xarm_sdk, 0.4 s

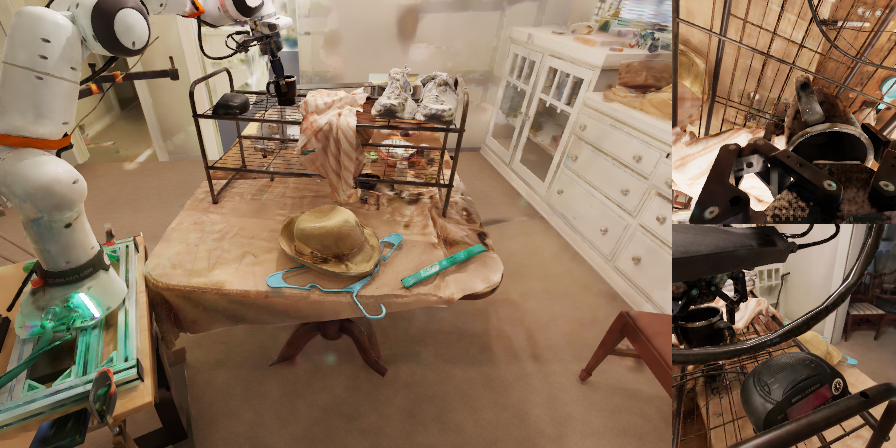R 635 384 366, 22 -7 -97, 24 97 -2, 89. Camera 270 -804 675, 35 74 -57, 91 -42 0
arm.set_servo_cartesian([635.3, 384.0, 365.8, -178.9, 13.4, 166.6])
arm.set_gripper_position(850)

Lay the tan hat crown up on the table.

arm.set_servo_cartesian([639.0, 385.8, 375.2, -179.8, 14.1, 166.3])
